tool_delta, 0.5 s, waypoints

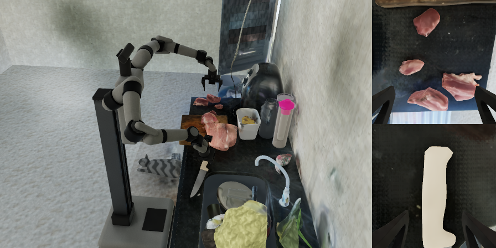R 103 1160 1343, 10 94 33, 96 0 -28, 61. L 169 1035 1916, -1 99 -13, -100 0 9, 89. Camera 1339, 0 56 83, 100 0 0

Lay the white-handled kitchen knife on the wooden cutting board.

R499501510500500500501 L500500500
